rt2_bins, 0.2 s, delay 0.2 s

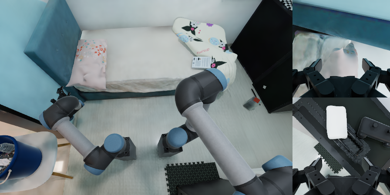R -369 -491 554, -27 -14 -95, -76 64 12, 85. L 593 757 97, 96 6 -26, 24 27 93, 85. Camera -149 -3 1231, 46 -3 -89, -8 -100 -1

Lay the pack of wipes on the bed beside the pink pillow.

0 109 103 100 125 119 131 1 128 128 128 128 128 128 0
